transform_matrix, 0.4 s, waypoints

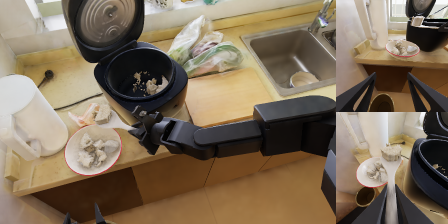R 477 73 160, 59 65 -48, 76 -65 5, 16. L 307 253 89, 97 7 -24, 7 -100 0, 70. Camera 113 71 773, 54 -15 -83, -27 -96 0
right matrix: 0.281 0.757 0.590 0.477 0.387 -0.652 0.653 0.073 0.879 0.045 -0.476 0.160; gripper: 0.016
left matrix: 0.241 0.070 0.968 0.307 0.014 -0.998 0.068 0.253 0.970 -0.003 -0.241 0.089; gripper: 0.070

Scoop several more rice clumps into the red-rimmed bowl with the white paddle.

right matrix: 0.482 0.784 0.392 0.467 0.604 -0.621 0.499 0.085 0.635 -0.004 -0.773 0.103; gripper: 0.000
left matrix: 0.241 0.070 0.968 0.307 0.014 -0.998 0.069 0.253 0.971 -0.003 -0.241 0.089
